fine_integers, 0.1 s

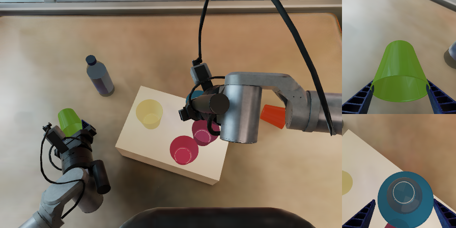R 438 -86 203, 47 17 -87, 34 -94 0, 88. L 422 337 58, 80 40 -46, 53 -82 20, 78. Camera 147 3 850, 38 -1 -93, -2 -100 0
43800,-8553,20310,-29058,-5100,-7783,8829,42217,33722,5834,-24314,-8803,-15641,7808

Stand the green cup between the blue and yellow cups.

43558,-8731,21817,-29060,-5108,-7864,8828,42168,33791,7036,-24300,-8802,-15623,3722
